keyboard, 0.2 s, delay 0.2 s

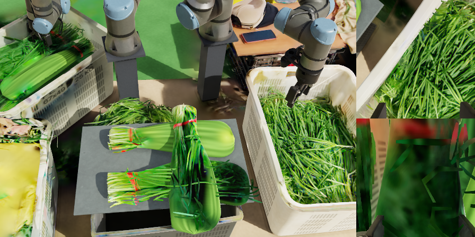R -642 1233 1464, -10 99 -1, 78 8 -62, 87. L 451 984 903, 0 100 0, 72 0 69, 88. Camera 1481, 2 77 63, 100 -3 0

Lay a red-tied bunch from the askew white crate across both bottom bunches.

R> a1 f5 L> x1
